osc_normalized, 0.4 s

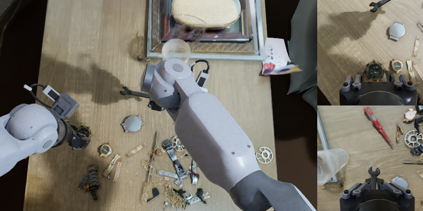R 536 -62 82, 24 10 -96, -94 28 -20, 13. L 449 141 60, 19 -18 -97, -71 -71 0, 49. Camera 151 -45 1163, 31 -2 -95, -7 -100 0

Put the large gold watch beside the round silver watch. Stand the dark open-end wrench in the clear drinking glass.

[0.103, -0.057, 0.227, -0.280, -0.141, 0.323, 1.00, 0.069, -0.131, -0.002, -0.001, 0.001, -0.001, 0.87]
